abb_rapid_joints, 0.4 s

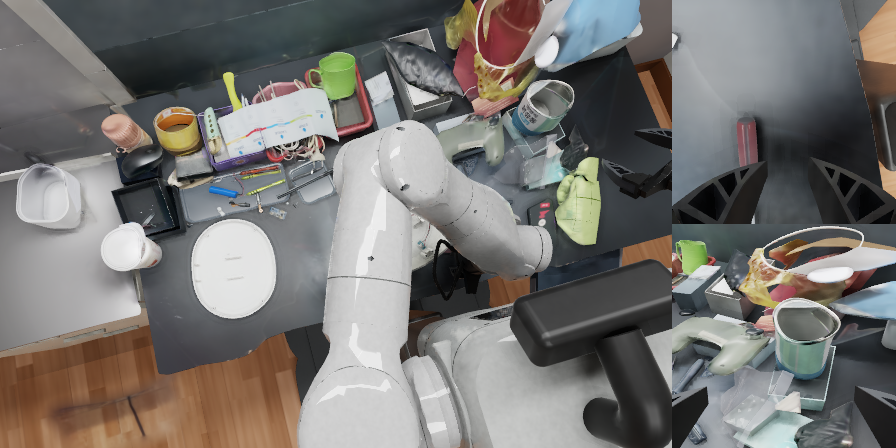R joints 4 50 -30 -122 51 8 35, 256 -402 229, 74 33 -58, 40 -92 -2, 89. L joints 4 -111 43 -99 -108 52 24, 147 -85 35, 4 10 -99, -95 30 -1, 36. Camera 123 194 1009, 18 -5 -98, -26 -97 0
T_ROB_R: MoveAbsJ [4.1,50.5,-30.3,-121.9,50.5,8.3,34.6], vmax, fine, tool0;
T_ROB_R: g_MoveTo 89.4;
T_ROB_L: MoveAbsJ [3.8,-111.2,43.0,-98.6,-108.2,52.0,24.1], vmax, fine, tool0;
T_ROB_L: g_MoveTo 35.8;

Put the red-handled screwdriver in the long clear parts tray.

T_ROB_R: g_MoveTo 89.3;
T_ROB_L: MoveAbsJ [2.7,-113.2,44.0,-97.8,-109.6,50.9,24.5], vmax, fine, tool0;
